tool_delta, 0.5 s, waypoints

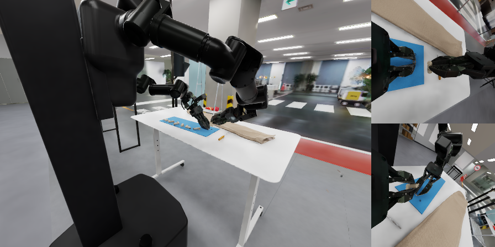R 173 280 829, -65 49 58, 72 64 27, 15. L 151 340 874, 55 77 -33, -64 13 -76, 13. Camera 361, 0 33 94, 100 0 0

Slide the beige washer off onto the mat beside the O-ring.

R495490500474483545485 L501495457494500494507
